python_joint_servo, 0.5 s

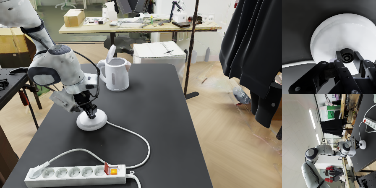R joints -21 50 15 -128 -15 182 -47, 526 15 39, 15 17 -97, -74 67 0, 28. Camera 742 -710 624, 1 84 -55, 100 -2 0
arm.servo_j([-0.365, 0.866, 0.253, -2.232, -0.253, 3.185, -0.812])
arm.gripper.move(0.028)

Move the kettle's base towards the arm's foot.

arm.servo_j([-0.368, 0.858, 0.256, -2.237, -0.254, 3.181, -0.811])
arm.gripper.move(0.044)
